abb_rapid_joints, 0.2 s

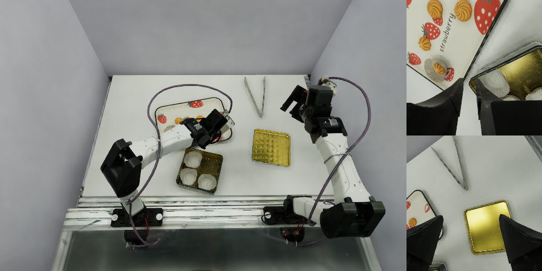R joints 0 66 66 -34 11 29, 345 -316 260, 81 -18 -55, -40 -87 -30, 83. L joints -51 98 77 -42 -21 9, 291 45 133, 54 -12 -83, -71 -59 -37, 14. Camera -169 45 952, 50 -1 -86, -1 -100 0
T_ROB_R: MoveAbsJ [0.2,66.2,65.5,-33.5,11.0,28.5], vmax, fine, tool0;
T_ROB_R: g_MoveTo 83.4;
T_ROB_L: MoveAbsJ [-51.3,98.2,77.4,-41.8,-20.7,9.2], vmax, fine, tool0;
T_ROB_L: g_MoveTo 14.2;

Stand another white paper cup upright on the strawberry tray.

T_ROB_L: MoveAbsJ [-56.8,93.4,70.6,-44.8,-24.3,2.1], vmax, fine, tool0;
T_ROB_L: g_MoveTo 15.0;
